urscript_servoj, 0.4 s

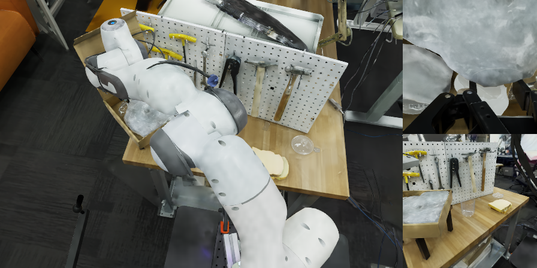R joints 52 51 -9 -68 9 119 -10, 527 553 181, -2 1 -100, -77 64 2, 47. Camera -130 162 1086, 51 9 -85, 18 -98 0
servoj([0.9057, 0.8931, -0.1547, -1.1842, 0.1652, 2.0719, -0.1772])
rq_move(118)

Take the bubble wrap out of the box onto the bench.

servoj([0.9070, 0.9120, -0.1713, -1.0974, 0.1435, 1.9340, -0.1534])
rq_move(117)
